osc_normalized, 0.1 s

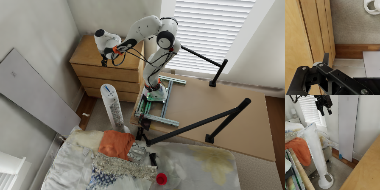R 399 -36 1079, 9 -18 -98, -1 98 -19, 87. Camera -160 864 2065, 15 -55 -82, -96 -27 0

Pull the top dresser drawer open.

[0.092, -0.072, -0.054, -0.095, 0.033, -0.010, -1.00]
